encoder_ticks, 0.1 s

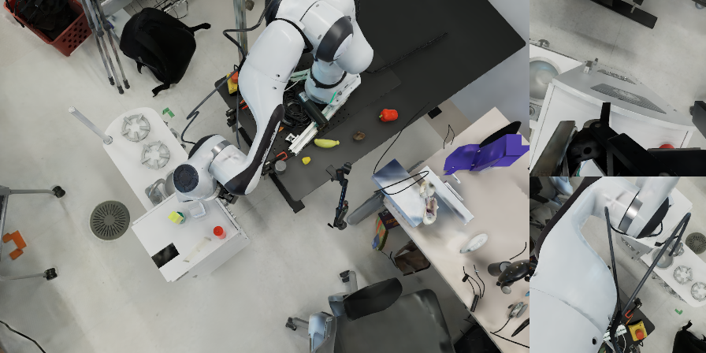R joints 13 17 5 -109 1 117 -9, 544 184 775, -17 -1 -99, -44 90 7, 77. Camera 535 456 2027, -11 -18 -98, -85 53 -1
2198,2243,2104,805,2056,3383,1950,77

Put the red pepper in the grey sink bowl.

2214,2083,2127,564,2072,3463,1933,77
